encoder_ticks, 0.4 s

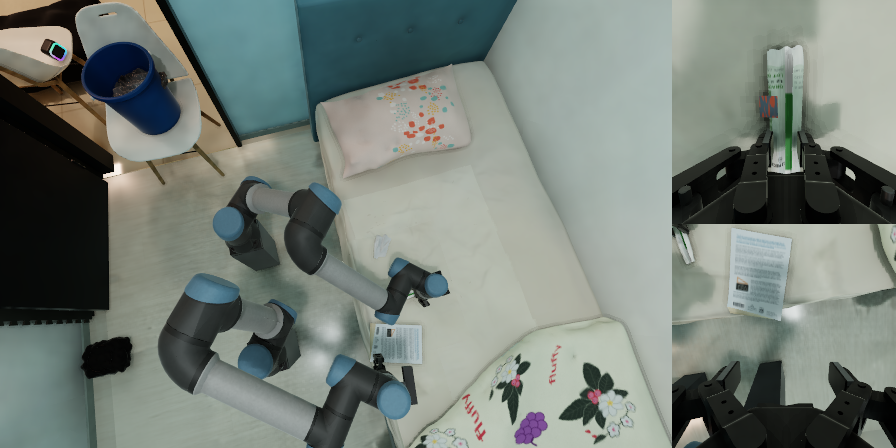R joints -220 -105 112 -96 -90 -30, 375 -388 303, 0 0 -100, -17 -98 0, 85. L joints -223 -42 72 -120 -90 -47, 643 -171 20, 0 0 -100, 6 -100 0, 22. Camera 296 -181 1401, 7 26 -96, 96 -27 0
-451,849,3317,956,1025,1709,85,-492,1574,2864,683,1023,1515,22

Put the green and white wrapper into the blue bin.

-451,849,3317,956,1025,1709,85,-481,1470,2925,728,1022,1463,5
